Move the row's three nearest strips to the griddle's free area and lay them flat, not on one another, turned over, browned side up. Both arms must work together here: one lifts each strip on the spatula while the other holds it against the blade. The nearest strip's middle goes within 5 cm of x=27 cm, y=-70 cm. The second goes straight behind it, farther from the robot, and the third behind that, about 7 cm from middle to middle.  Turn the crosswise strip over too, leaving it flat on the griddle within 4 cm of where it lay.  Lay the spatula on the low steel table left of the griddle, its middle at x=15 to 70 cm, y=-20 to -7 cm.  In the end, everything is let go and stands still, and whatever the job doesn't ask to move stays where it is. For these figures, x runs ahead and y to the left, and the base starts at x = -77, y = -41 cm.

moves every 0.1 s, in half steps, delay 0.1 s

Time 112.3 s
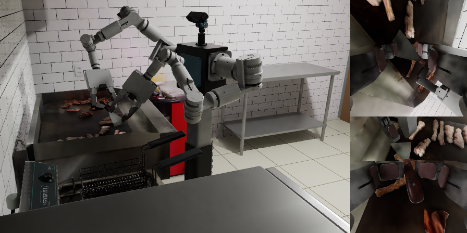C520 R401662712528577442412496452000e434531791 L418659693439579510422438512072e523618625 E500539

hold
hold
hold
R498482482497494508500 L507490486501494498500
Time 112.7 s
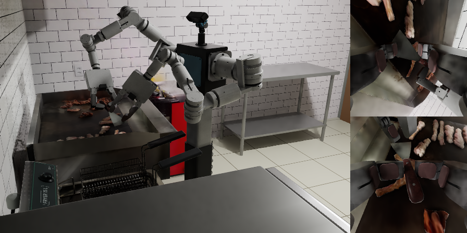C520 R401662712528577442412496452000e434531791 L418659693439579510422438512071e523617625 E500539

R494466467491488516500 L515482471501488496500
R491462438488486518500 L519484448501486496500
R489464417489486517500 L521490427501486496500
R488470397488486518500 L523500409501484496500
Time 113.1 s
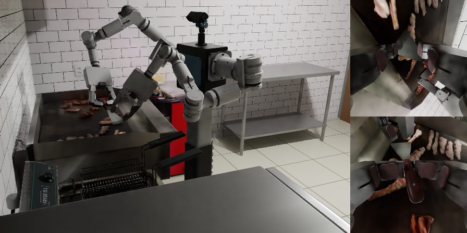C520 R399655702525575439417484446000e437530790 L421656685441580505420441505069e523615623 E500539

R486476386489486519500 L524506400501484496500
R487482387489486519500 L523516399499486494500
R489488388488486518500 L521520398499486494500
R493494403489486517500 L518526413501484496500e525534481
